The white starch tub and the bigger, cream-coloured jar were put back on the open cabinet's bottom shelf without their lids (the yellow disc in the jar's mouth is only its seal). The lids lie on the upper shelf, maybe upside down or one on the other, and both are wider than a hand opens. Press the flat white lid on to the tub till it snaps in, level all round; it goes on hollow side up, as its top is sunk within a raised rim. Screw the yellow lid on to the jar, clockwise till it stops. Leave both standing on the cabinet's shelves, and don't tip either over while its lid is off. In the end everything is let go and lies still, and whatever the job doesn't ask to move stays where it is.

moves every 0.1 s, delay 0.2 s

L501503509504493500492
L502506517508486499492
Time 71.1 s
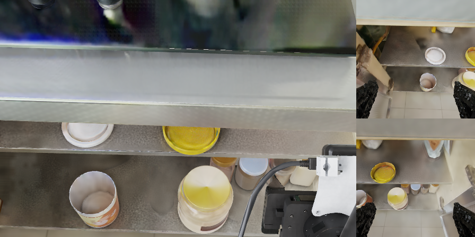C559 R545639312501553585600501498094 L426637314501553585600500499094

L508514522513483499484
L507513524518481499488
L502503522520481500494
L503500517520487499493
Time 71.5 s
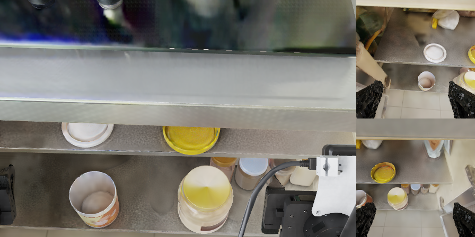C559 R545639312501553585600501498094 L431647318497555584600500504079

L506500513519493498493
L513507508516498497500
L511500506514500497500
L515501505513503497495
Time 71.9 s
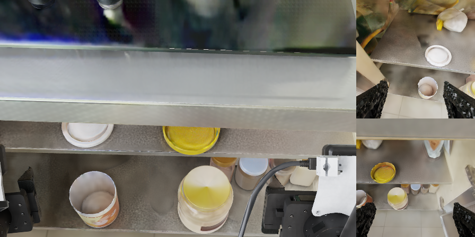C559 R545639312501553585600501498094 L435658321489548587599501511070

L517504503512506497495
L523513501511509497500
L519506502510508497500
L521506503510509497495
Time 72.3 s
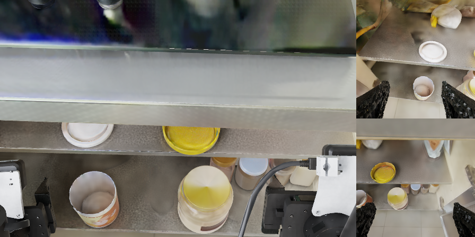C559 R545639312501553585600501498094 L440666320494545589600500507065

L525505503511511496495
L531513501510514496500
L526507501509512497500
L527505504509513497495
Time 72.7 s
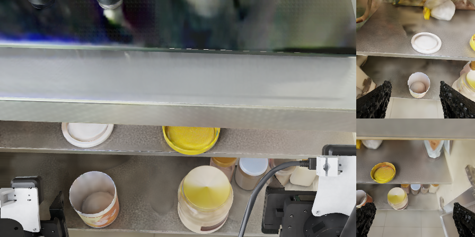C559 R545639312501553585600501498094 L445676319500545589600499500061

L529508507509514497495
L532518507507515497500
L527512506506513498500
L527504516506512498492
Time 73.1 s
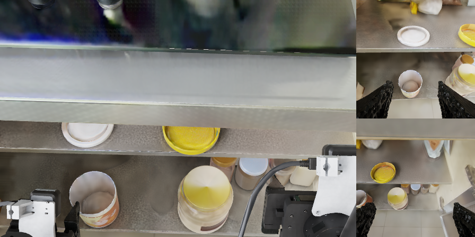C559 R545639312501553585600501498094 L451685319510543590600498490057

L528497527506512498492
L531501535503513498500
L526493530505512498500
L522475541507509497495
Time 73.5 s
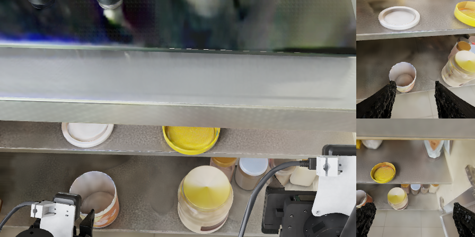C559 R545639312501553585600501498094 L456697321517552584598498482049

L518466550507507498495
L516473558501506501500
L510483542499505502500
L505494535494504503494
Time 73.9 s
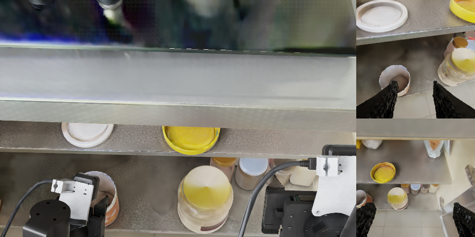C559 R545639312501553585600501498094 L461697332522554581597497475045

L503499533490504504494
L502499541488503505500
L503497533491503504500
L502500526491503503495
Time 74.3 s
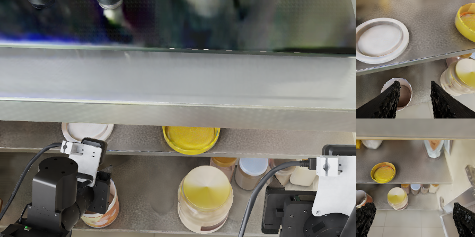C559 R545639312501553585600501498094 L463694347521560577597499474040

L501504519490503503495
L500504521491503503500
L500501519493502502500
L501501515494502502500
